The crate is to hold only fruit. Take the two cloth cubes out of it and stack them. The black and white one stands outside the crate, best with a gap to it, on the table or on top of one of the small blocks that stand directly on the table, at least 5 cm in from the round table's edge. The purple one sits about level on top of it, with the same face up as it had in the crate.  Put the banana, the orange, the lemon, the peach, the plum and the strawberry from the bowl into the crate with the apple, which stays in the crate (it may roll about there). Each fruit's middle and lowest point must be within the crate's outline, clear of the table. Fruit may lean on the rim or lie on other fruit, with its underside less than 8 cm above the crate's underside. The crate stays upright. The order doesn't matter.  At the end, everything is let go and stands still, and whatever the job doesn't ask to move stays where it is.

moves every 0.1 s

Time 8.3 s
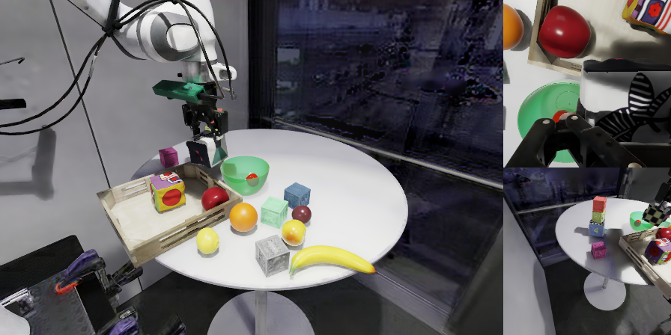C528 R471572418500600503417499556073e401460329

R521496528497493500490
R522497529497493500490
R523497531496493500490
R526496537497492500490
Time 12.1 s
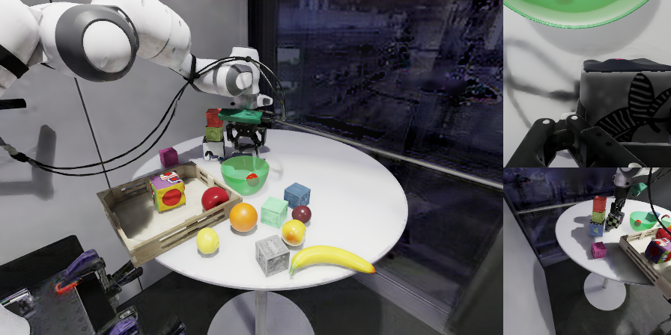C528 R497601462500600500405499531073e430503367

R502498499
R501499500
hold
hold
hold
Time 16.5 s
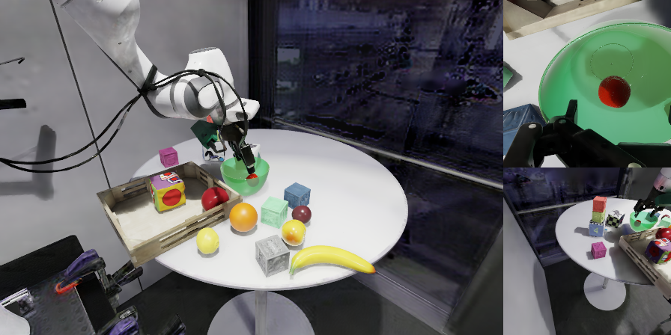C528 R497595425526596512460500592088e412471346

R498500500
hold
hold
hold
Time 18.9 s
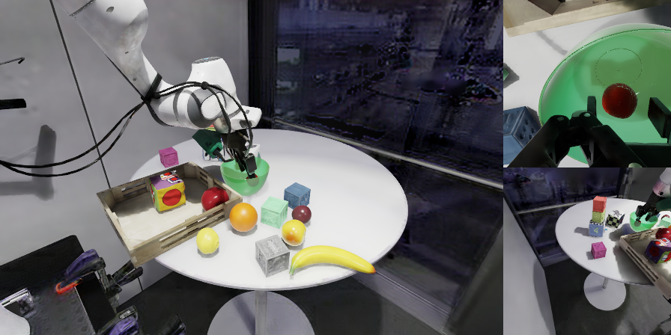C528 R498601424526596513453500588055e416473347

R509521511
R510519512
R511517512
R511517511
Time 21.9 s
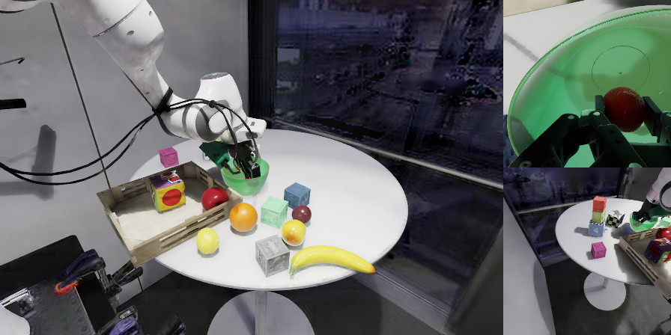C528 R502609427525596514452500588041e420479353

R499500499500500500460
hold
hold
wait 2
R494478497
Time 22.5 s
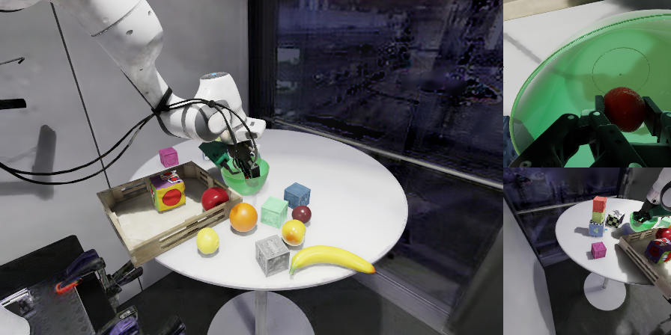C528 R502609427525596514452500588041e420478352

R488456493
R480440487500496500490
R472433479499492501490
R465440470498484501490
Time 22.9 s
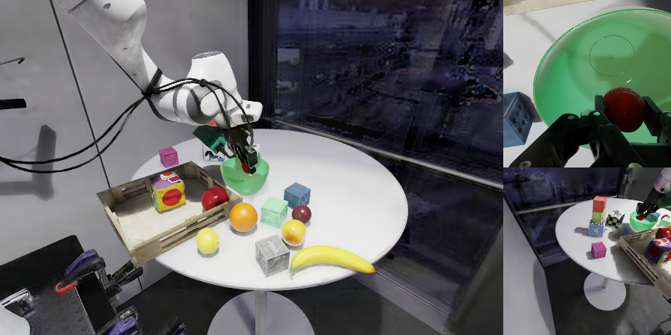C528 R499594426526595517447499585041e414470345

R460450465497479501490
R457468460497476502490
R457481457498476502490
R465491464498481502490
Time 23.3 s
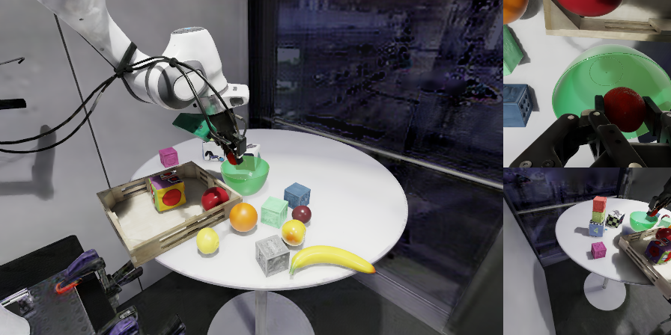C528 R488584417521595521430500571041e405462332

R467498465499481501490
R467501466499480500490
R473502473500483500490
R473502471500482499490
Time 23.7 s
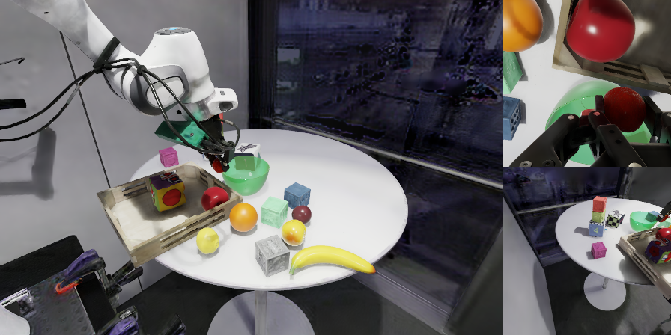C528 R478585407516596524418500557041e400458325

R472502470501480499490
R476501475501483499490
R474502473501482499490
R473503472501480499490
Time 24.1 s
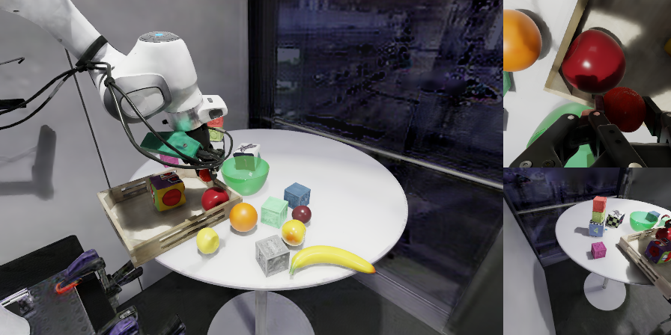C528 R470587399511596526408499540041e395457319

R477502477501483499490
R475505476501482499490
R473508476501480499490
R476508481502483499490
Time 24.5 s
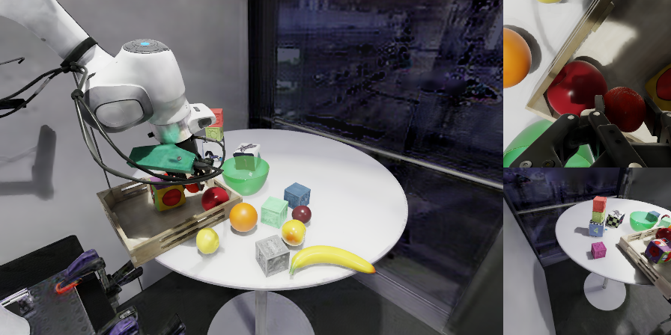C528 R463590392507596527403500524041e392456315

R476514483502482500490
R478518485502482499490
R482518489502484499490
R488520495501490499490
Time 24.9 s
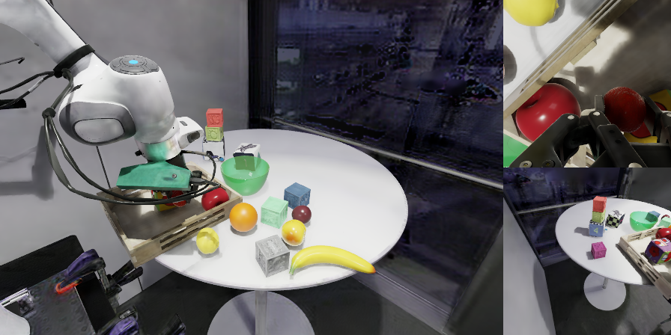C528 R454597385500596529400499505041e391456313

R494520502501495499490
R500520506
R503521508
R506520508
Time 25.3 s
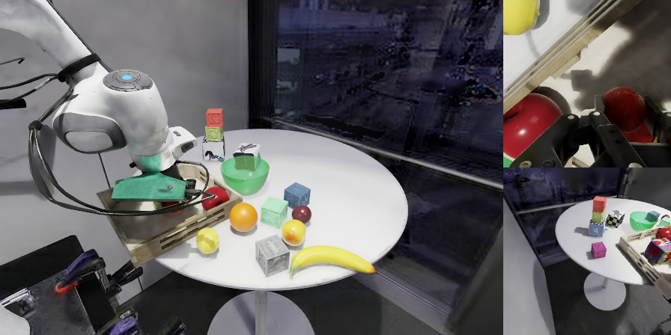C528 R451602384499595530400499502041e393456316

R508517508
R510514510
R511512511
R511511512
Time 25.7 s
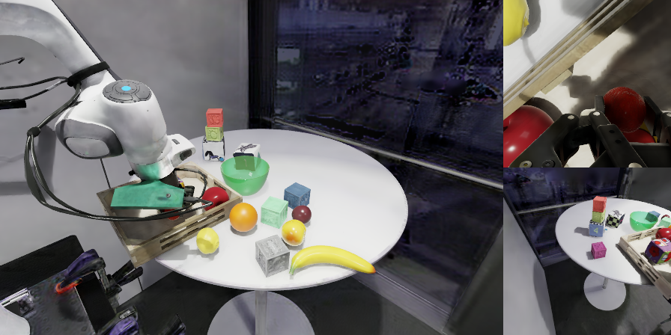C528 R450606383499596529400499502041e395457320

R511511512
R511508512
R512506512
R512503512
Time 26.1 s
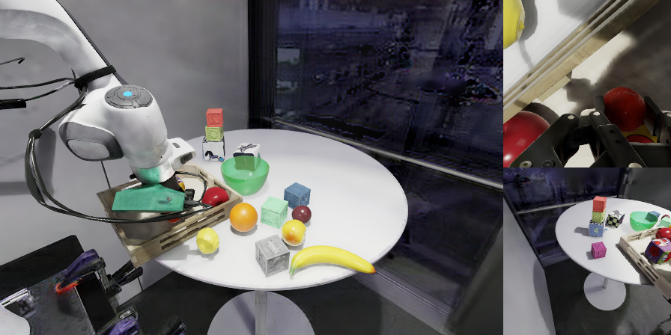C528 R450608383499596529400499502041e396457322

R512502512
R511501512
R511501512
R510502510
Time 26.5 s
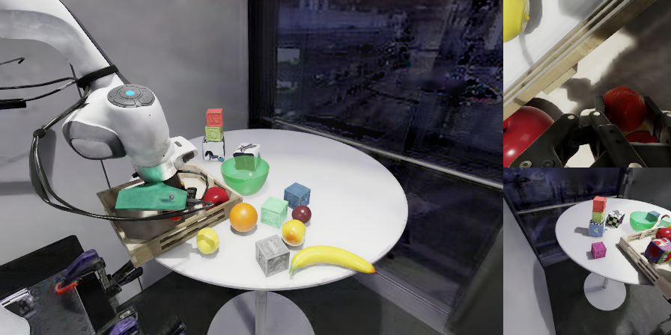C528 R451608385500596530400499502041e396458324

R507503506
R504503502
R501501500
hold
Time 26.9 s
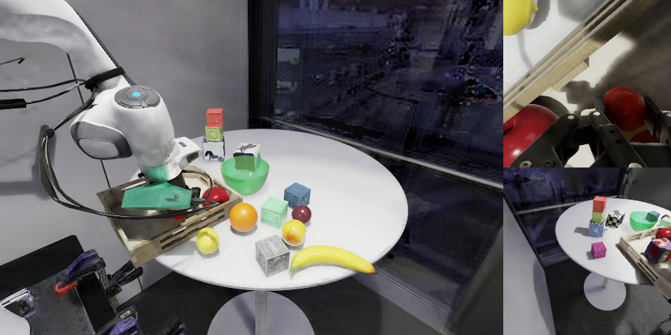C528 R453609386500596529400500502041e398458326

R499498499
R499498499
R498498499
R498498500
R498498500
R498498500
R498498499
R498498499
R498497499500500500540
R498497499500500500540
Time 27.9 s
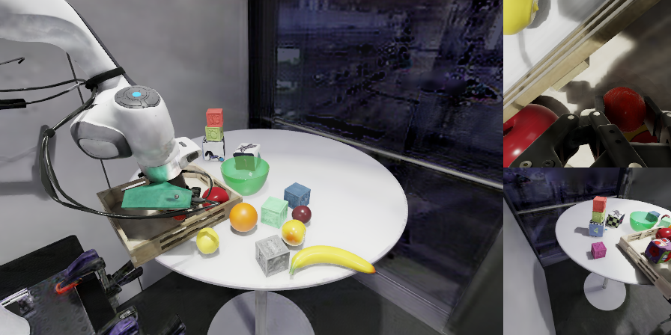C528 R453609387501596529400500502045e398458326

R498498499500500500540
R498499498500500500539
R498500498500500500530
R499500499500500500521
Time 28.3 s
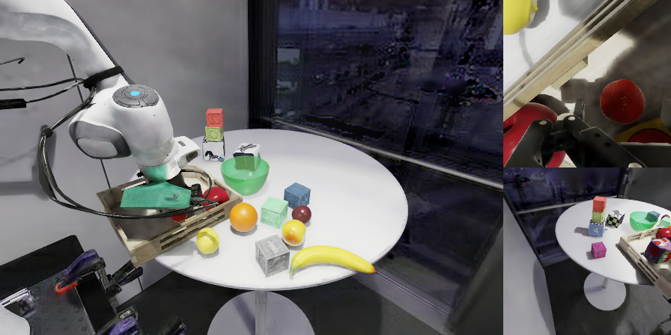C528 R452608386501596529400500502081e397458325

R500500499500500500512
R500500500
hold
hold
R499480497
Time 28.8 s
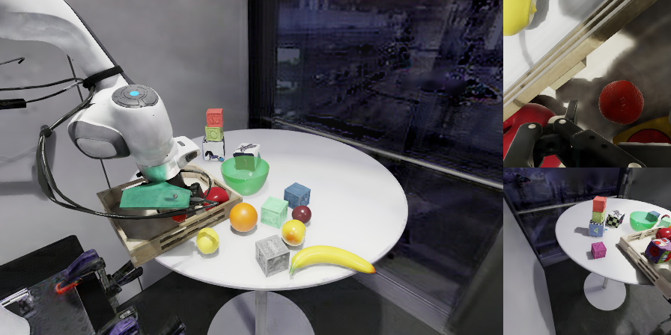C528 R452608386501596529400500502088e396458324

R498460493
R494448496498496500500
R488444498498493500500
R483452503495488500500
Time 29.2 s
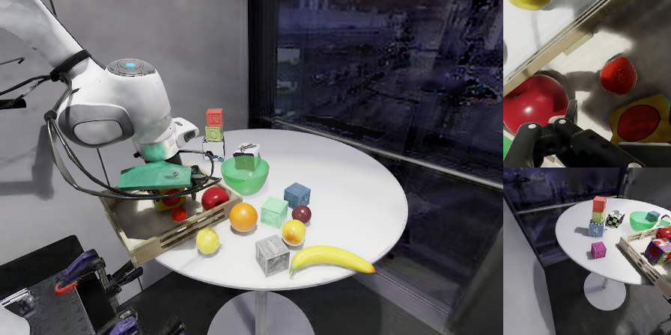C528 R452596387501596527400502495088e391456313

R482464507493484499500
R482477512490482499500
R484486517489481499500
R488493521488481499500
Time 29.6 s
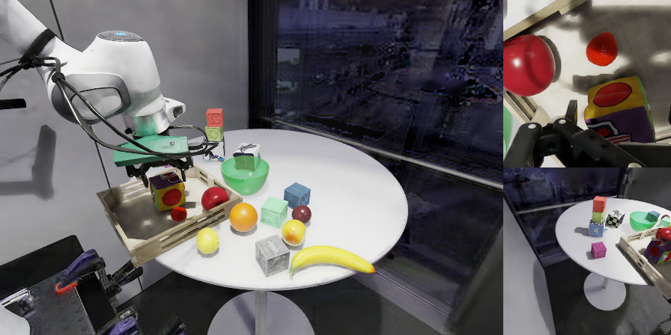C528 R446587391499598521403505474088e384455306

R490497525487481499500
R492501525487482499500
R494505524488484499500
R496507522489487500500
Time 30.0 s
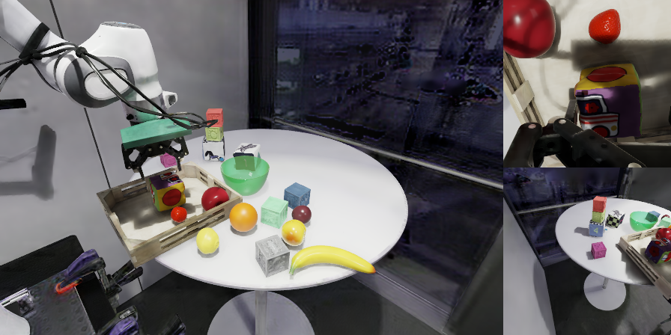C528 R442585397500599512410505456088e385455309

R499508516491491501500
R500508514492493501500
R501507512492494501500
R500506512492493501500
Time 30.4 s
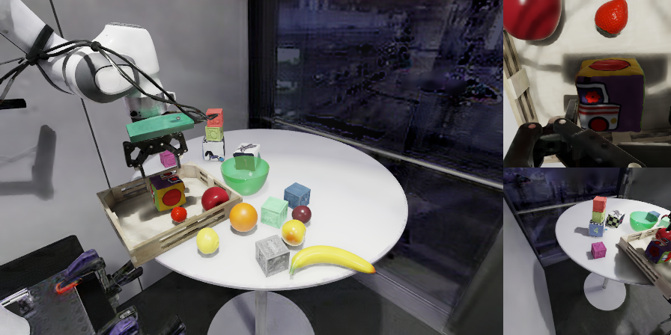C528 R441586400500600508414504448088e387455313

R499506512493493501500
R499506512493493500500
R499506512493493500500
R500506509494495501500
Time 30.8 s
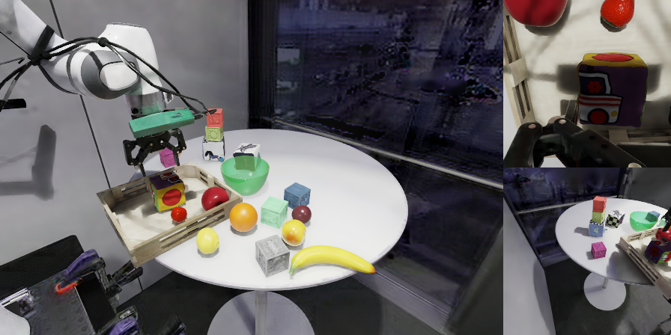C528 R440586403501600504418504443088e388456315

R501506507495497501500
R503506504495499502500
R503505503495499502500
R503505502496499502500
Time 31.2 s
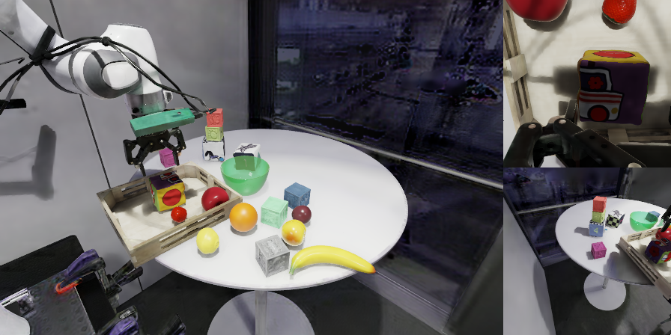C528 R439587404501600503419503441088e388456317

R504505503496499501500
R504505503497499501500
R503504502
R502502501
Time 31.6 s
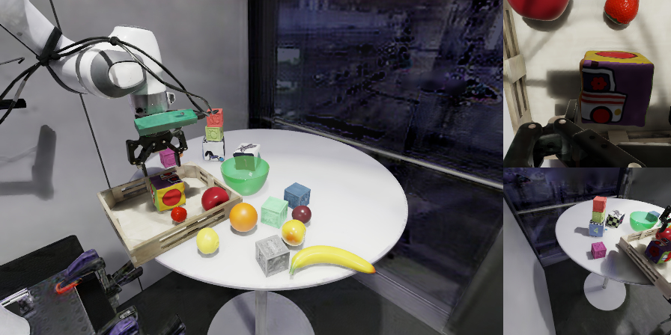C528 R440588405500600500420500441088e390456319

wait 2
R500498498
R500498498
R500498498
R500498498
R499498498
R499498498
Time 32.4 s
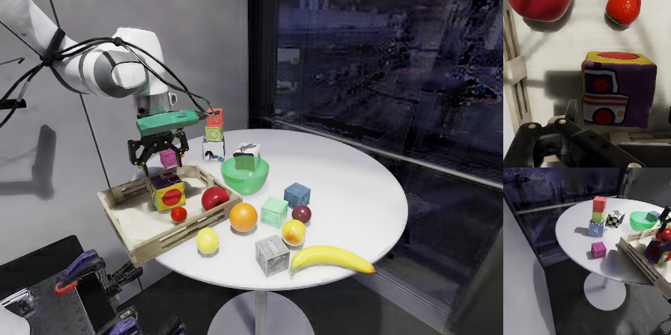C528 R441588405500600500419500441088e390456320

R499498498
R499499498
R499499498
R498500498
R498501498
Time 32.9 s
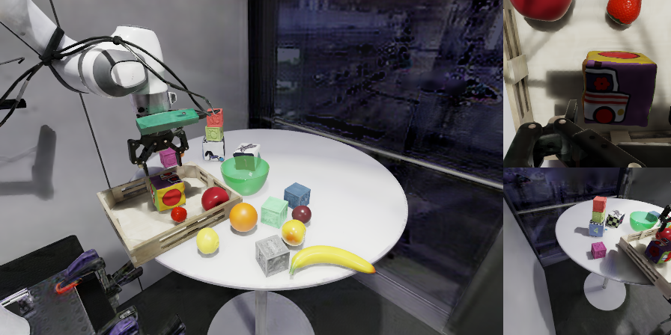C528 R440588405500600500419500441088e390456320

R498501498
hold
hold
hold
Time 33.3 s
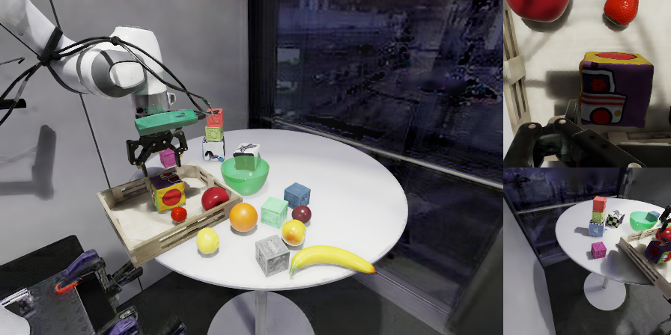C528 R440588404500600500420500441088e390456319

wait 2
R500508500
R500516499
R500522500
R501525502
R503525504
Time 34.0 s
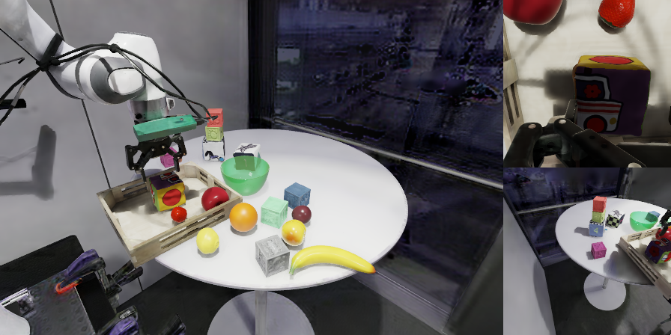C528 R439591403500600500420500441088e390456320

R503521506
R504518507
R504517507
R504516507
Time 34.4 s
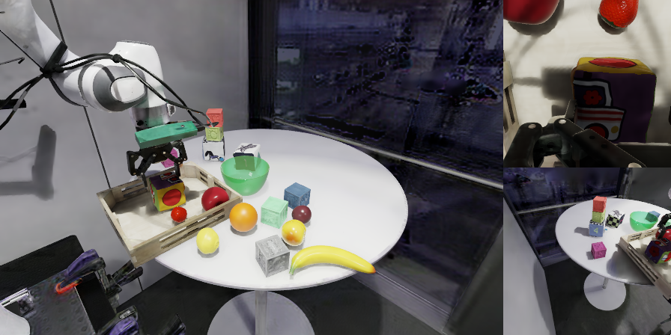C528 R439595403500600500420499441088e392457322

R504517506
R503518506
R503517505
R503514505
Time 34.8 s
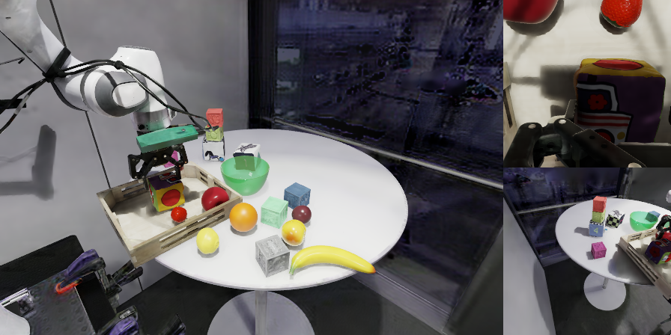C528 R439597403500600500420500441088e393457324

R503511505
R503508505
R503507506
R503507506
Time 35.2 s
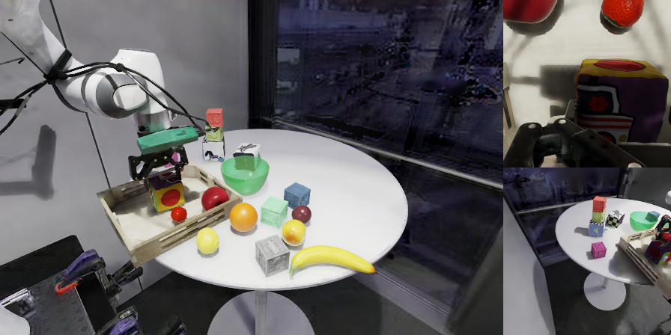C528 R439598403500600500420500440088e394458325

R503507505
R502505504
R502503503
R502500503
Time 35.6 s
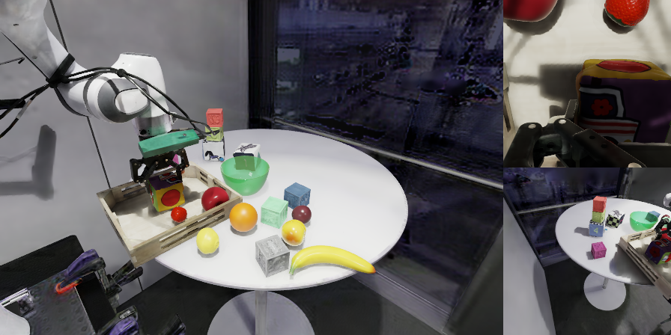C528 R440600403500600500420500440088e395458327

R502498503
R501498502
R501498501
hold
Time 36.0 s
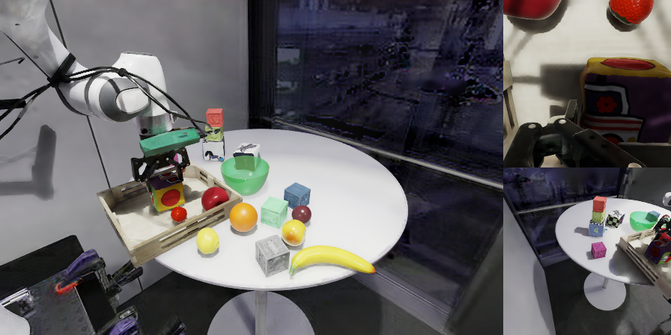C528 R440600404500600501420501440088e395458327

hold
hold
hold
hold
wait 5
